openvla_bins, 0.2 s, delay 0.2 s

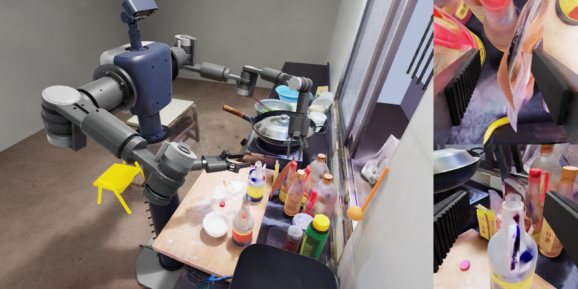R 127 69 1048, 92 -6 39, 36 53 -77, 61. L 367 59 1131, -8 96 25, -91 -17 38, 43. Camera 920, 0 -83 -56

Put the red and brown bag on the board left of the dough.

128 128 128 128 128 128 211 128 133 132 128 128 127 121
